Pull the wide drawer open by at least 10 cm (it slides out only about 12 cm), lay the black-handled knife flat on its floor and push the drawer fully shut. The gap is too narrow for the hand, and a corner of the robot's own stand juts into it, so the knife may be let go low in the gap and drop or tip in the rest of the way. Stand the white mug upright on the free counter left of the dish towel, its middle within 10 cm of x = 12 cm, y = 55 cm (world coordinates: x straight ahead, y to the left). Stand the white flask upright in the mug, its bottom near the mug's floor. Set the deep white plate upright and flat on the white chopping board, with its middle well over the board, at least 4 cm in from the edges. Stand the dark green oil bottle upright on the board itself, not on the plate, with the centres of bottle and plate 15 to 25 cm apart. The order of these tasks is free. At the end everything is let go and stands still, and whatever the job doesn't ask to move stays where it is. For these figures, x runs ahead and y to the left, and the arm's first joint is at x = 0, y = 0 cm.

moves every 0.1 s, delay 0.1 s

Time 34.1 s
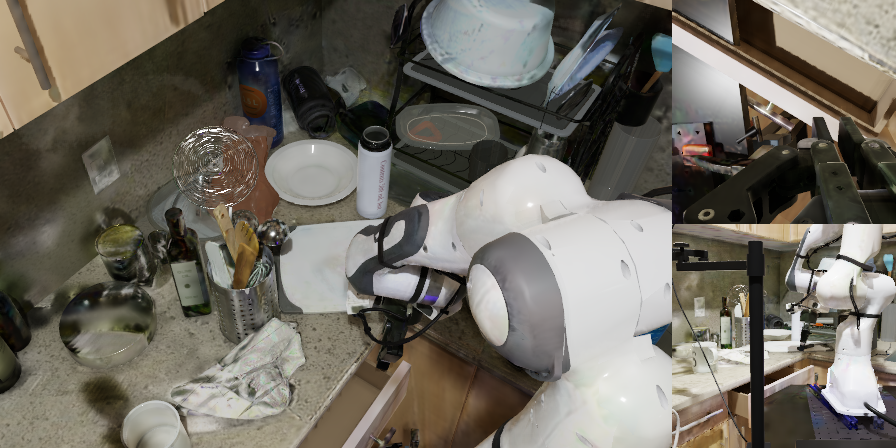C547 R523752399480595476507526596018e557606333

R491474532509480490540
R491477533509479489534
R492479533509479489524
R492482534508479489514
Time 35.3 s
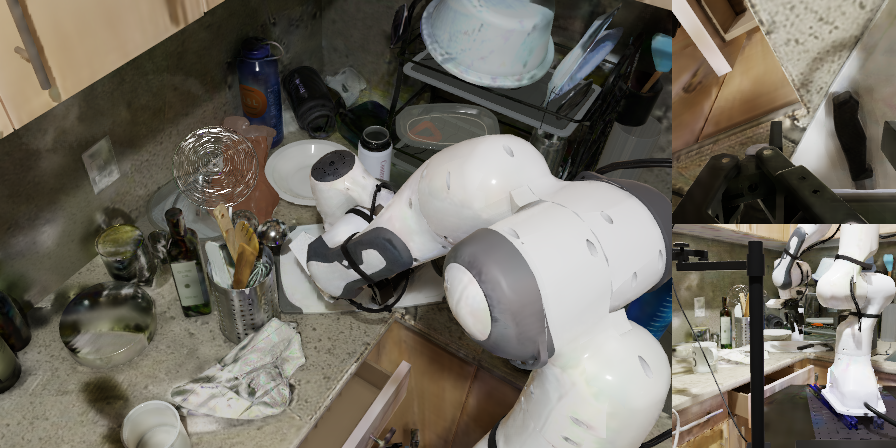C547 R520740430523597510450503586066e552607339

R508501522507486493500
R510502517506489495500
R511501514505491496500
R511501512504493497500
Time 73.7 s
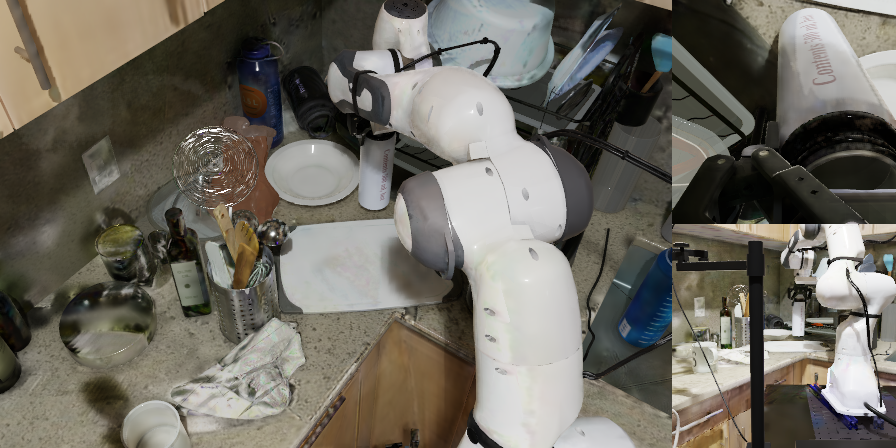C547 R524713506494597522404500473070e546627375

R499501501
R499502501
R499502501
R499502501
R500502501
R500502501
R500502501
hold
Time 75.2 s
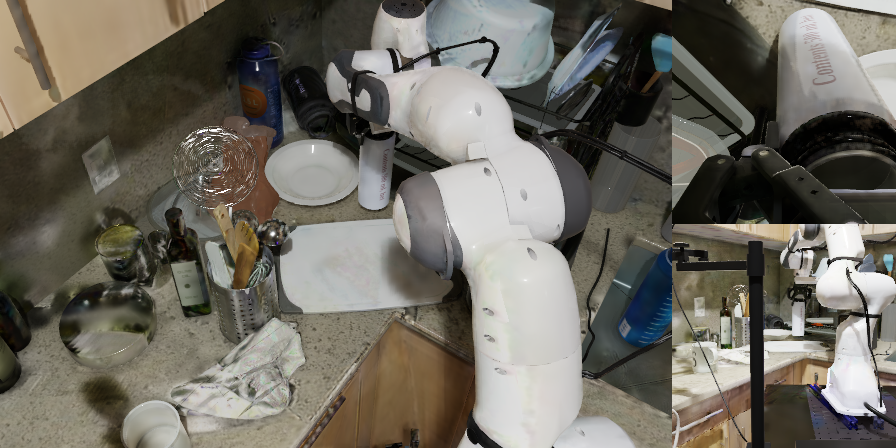C547 R523713506494597522404500473070e546627374

R499476451499496500490
R498481440499494500490
R497486434499493500490
R496491431499491501490
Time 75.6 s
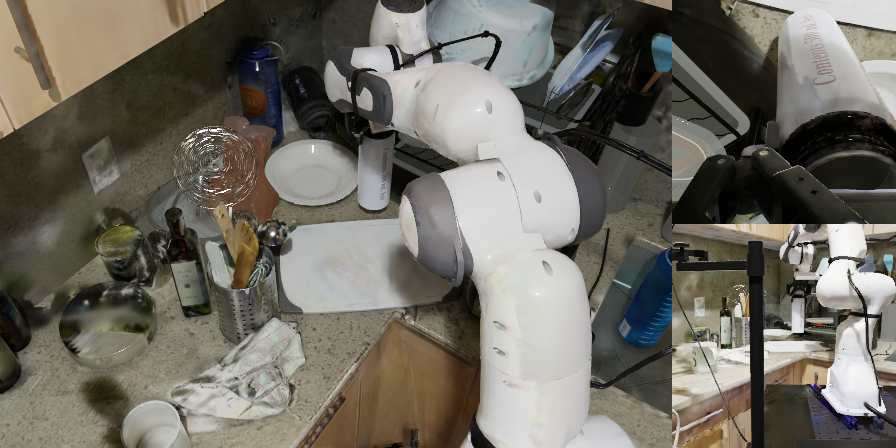C547 R522707498495597522404501471070e547621367

R496494431500490501490
R495495433501489501490
R495495434502489501490
R494495435503489501490
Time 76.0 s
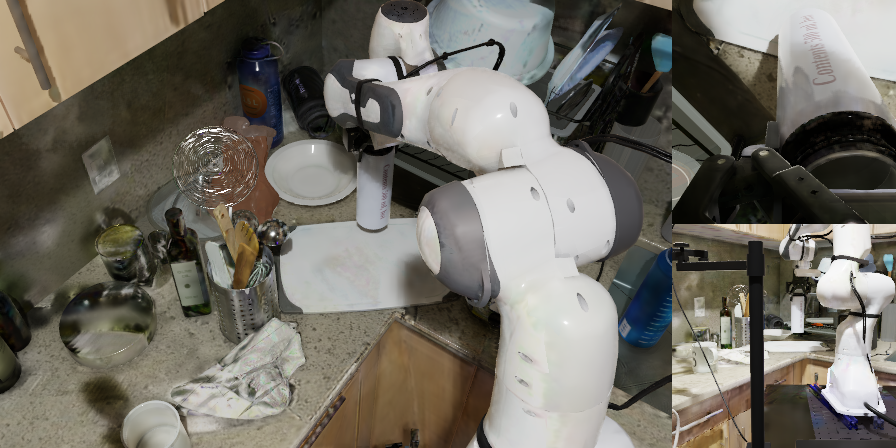C547 R521705482494598519406500465070e550614355

R493495435503489501490
R493494435503488501490
R493494435503488501490
R493494436503488502490
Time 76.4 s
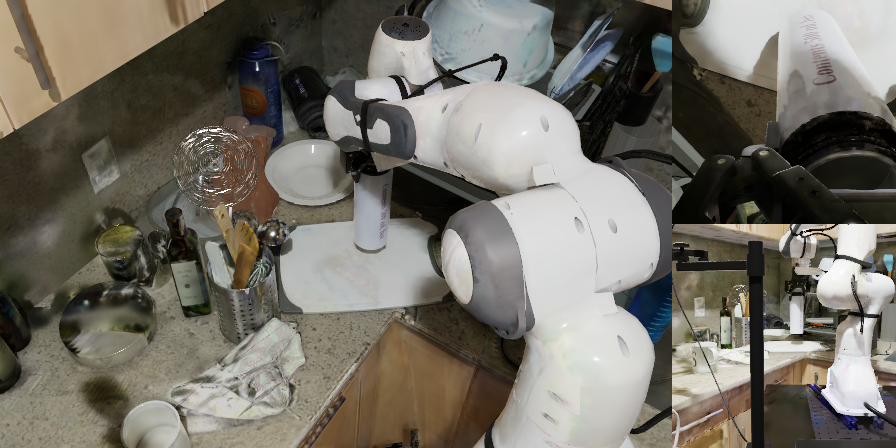C547 R519704467492598518409500459070e554609343

R492494437503487502490
R491494438503486501490
R490493439503486501490
R488493440504485501490
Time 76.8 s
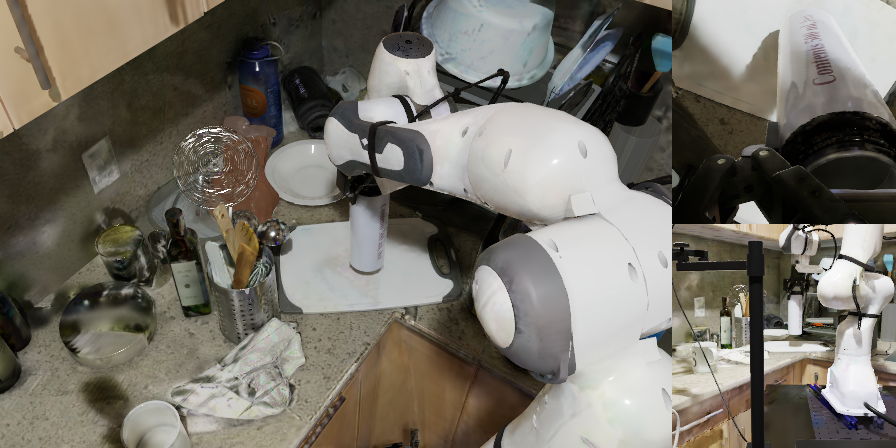C547 R517702452490598516413499450070e559606331

R488493440503485501490
R488493440503484501490
R487493440503483501490
R486493440502483501490
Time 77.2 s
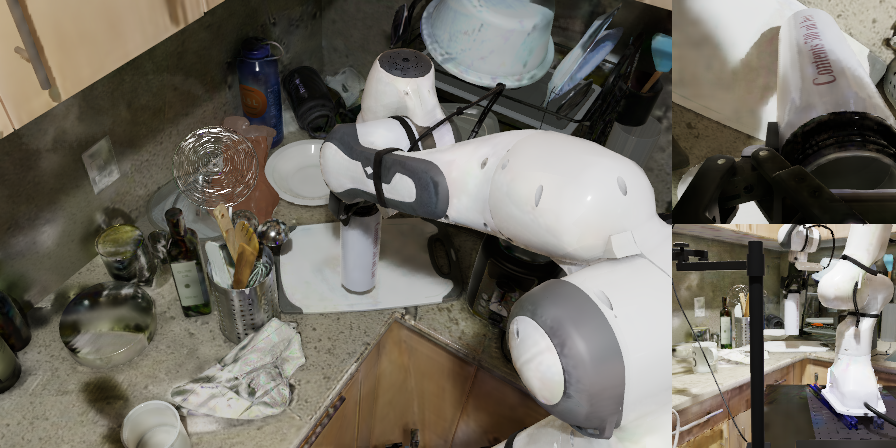C547 R512700438487598516420499440070e564605320

R485492440502482501490
R484492440501481501490
R483492441501481501490
R481492441501480501490e519511457
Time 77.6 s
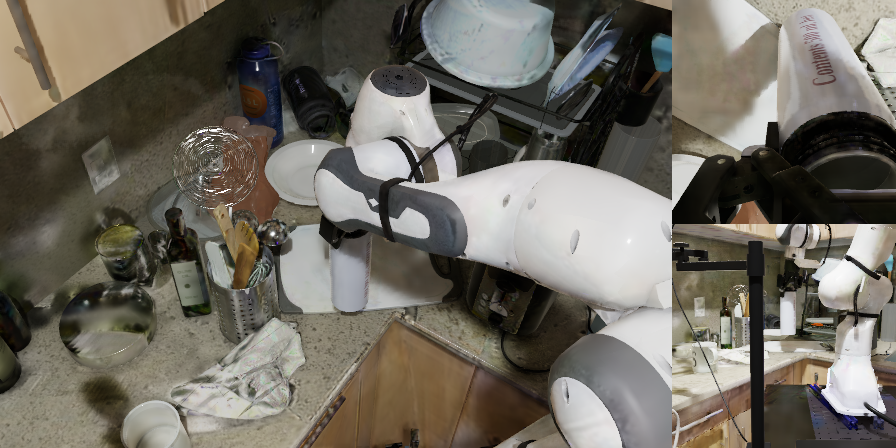C547 R507697424485598515430500429070e569606310

R479492442501480502490
R478493444501480502490
R477493446501480502490
R476494448500479502490
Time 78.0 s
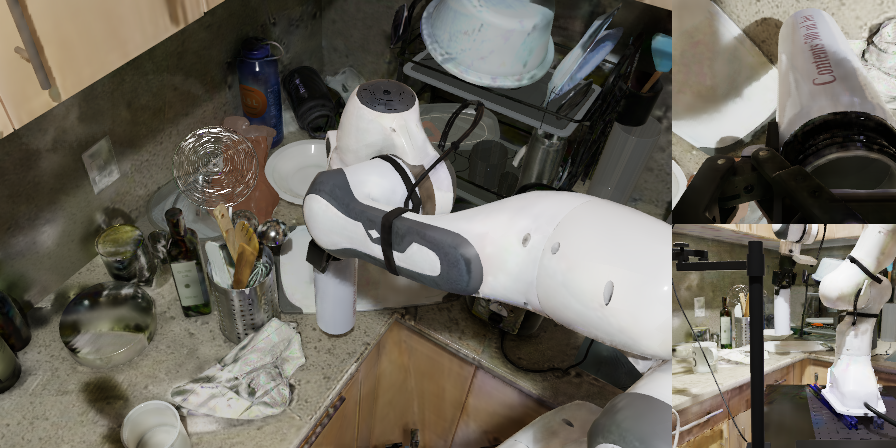C547 R500694410483598512443500418070e574608302

R474495449500479501490
R472496451500479501490
R470497453500479501490
R468497455500479502490
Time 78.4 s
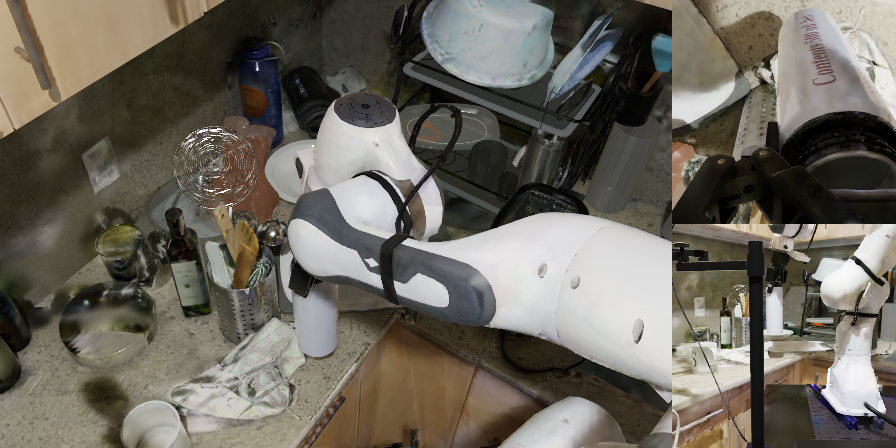C547 R492692397481598509459500409070e578610299

R466498458500479502490
R465498460500479502490
R463498463500479501490
R461498466500479501490
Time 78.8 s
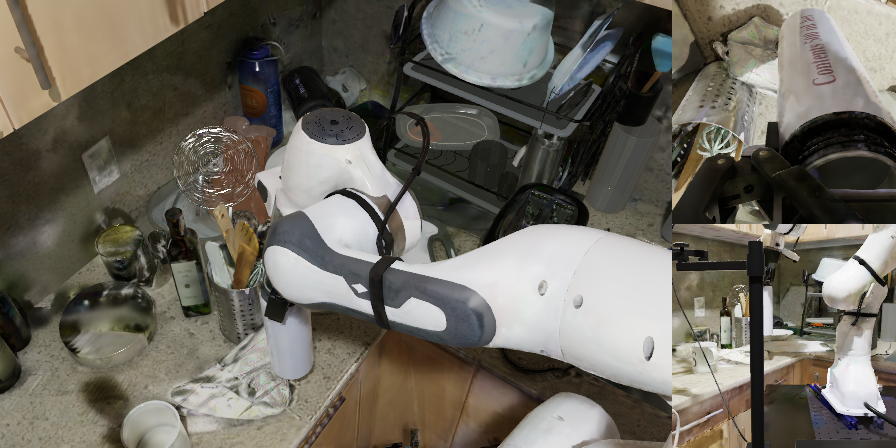C547 R482691386479598506476500403070e580610299

R458498469499479501490
R455499473499479501490
R452500476499479501490
R450501478499480500490
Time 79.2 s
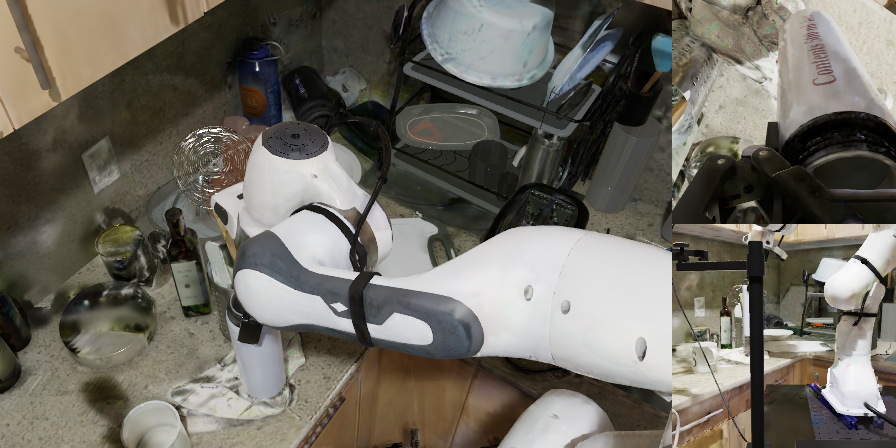C547 R471690377478598502494501400070e579609303

R449501479499480501490
R448501480498480501490
R447501481498480501490
R447501481499480501490
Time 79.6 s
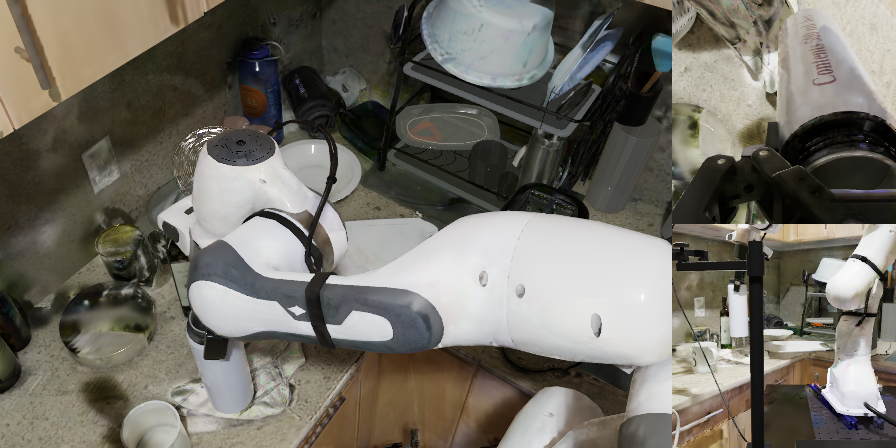C547 R458690371479598498512501401070e572606309

R446501481499480501490
R460501485498485501490
R463502486498487501490
R467503488498489502490
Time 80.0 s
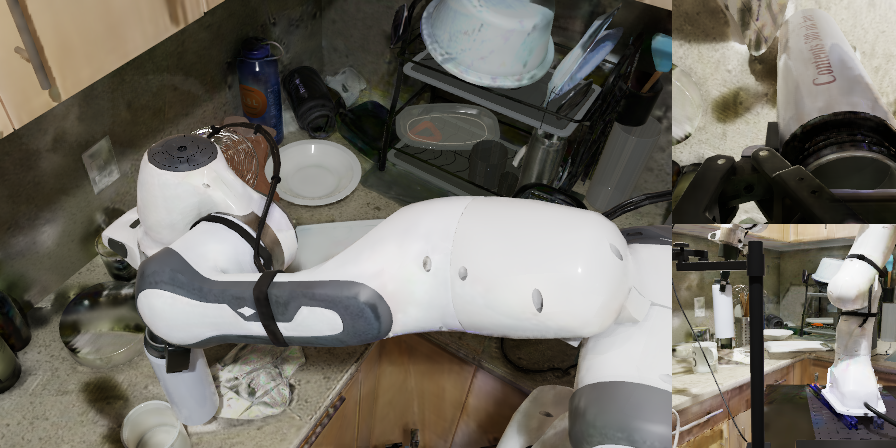C547 R445690366480598495527501404070e564605315

R469503487498490502490
R476502488498492502490
R478503489499494502490
R480503491499495502490
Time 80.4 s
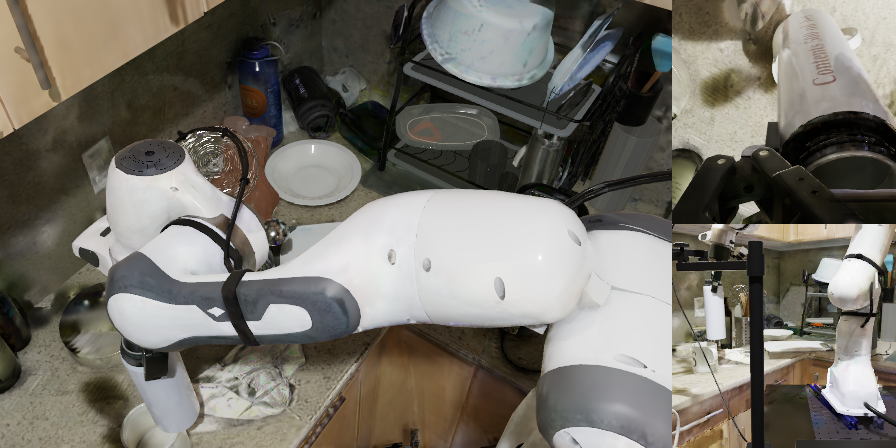C547 R438691363481598493533500406070e558605318

R481503491499496502490
R482503492499497502490
R483503493499497502490
R484503494499498502490
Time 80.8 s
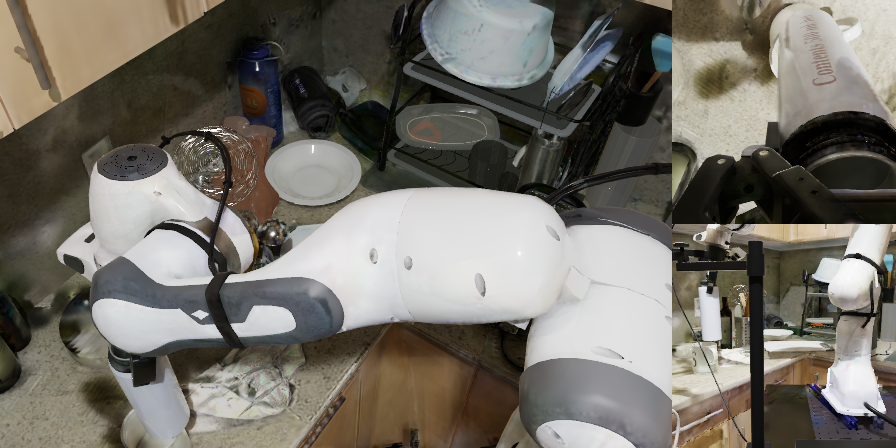C547 R434692362481598492535500406070e555605320

R484503494499498502490
R484503493
R487503494
R489502495
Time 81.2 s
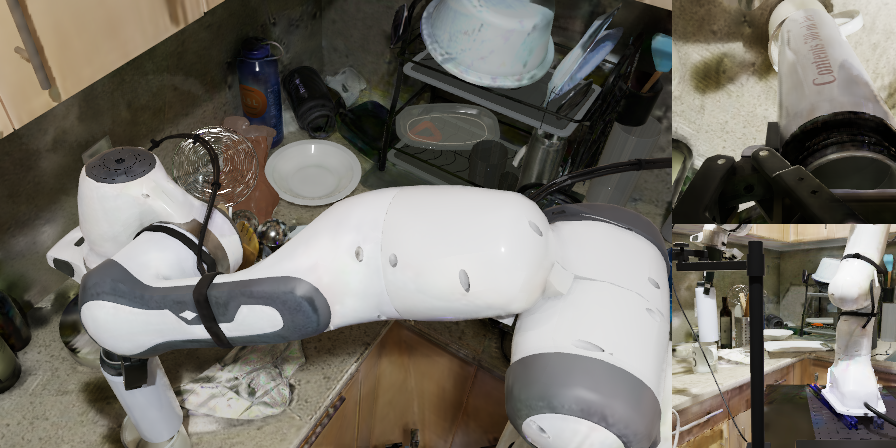C547 R431693361482598492536499407070e553605321

R492501496
R493500496
R494499496500500503490
R494499496500500503490
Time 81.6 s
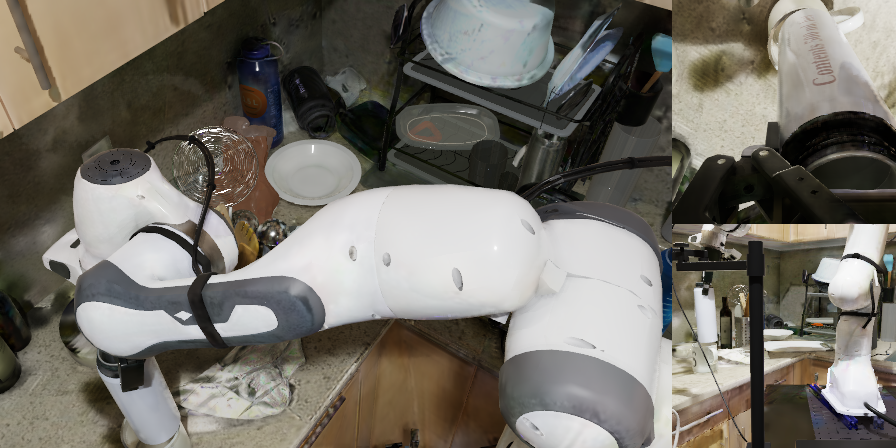C547 R431693361482598491537499407070e552605321

R495500496
R497501498
hold
R502502501
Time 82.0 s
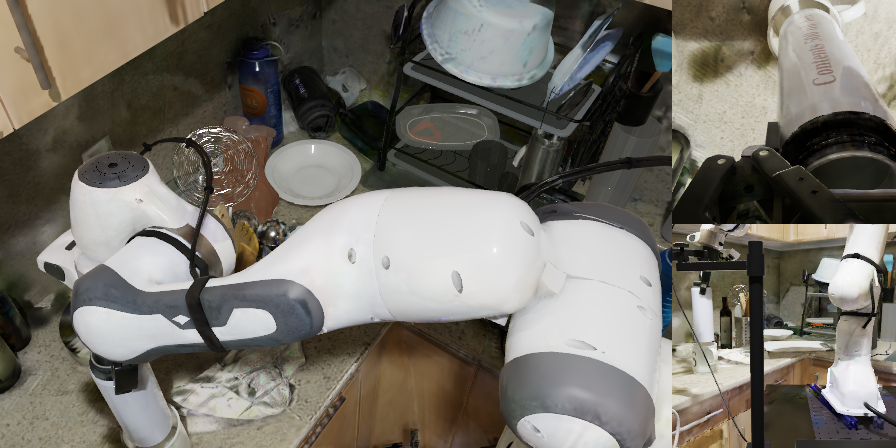C547 R429693359480598491537499407070e552605321

R503502501
R503502501
R502501500
hold
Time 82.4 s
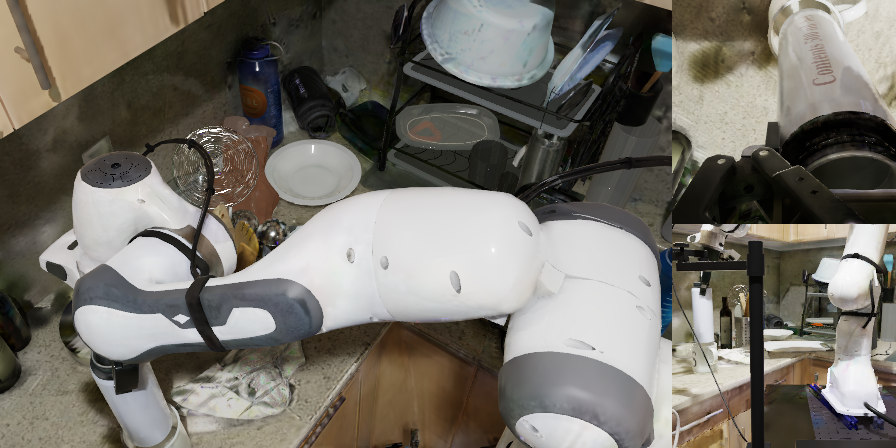C547 R429694360479597491536499407070e551605321

R502499499
R501498500
R502498500
R502498500
R500500501
R498502502
R498503502
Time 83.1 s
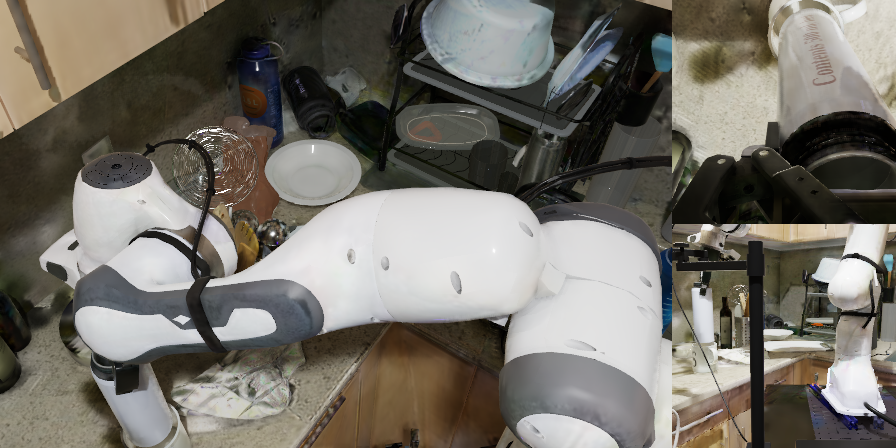C547 R429694360479597491536499407070e552605321

R498503502
R498507502
R498510501
R498514501
R498516501
R497518501
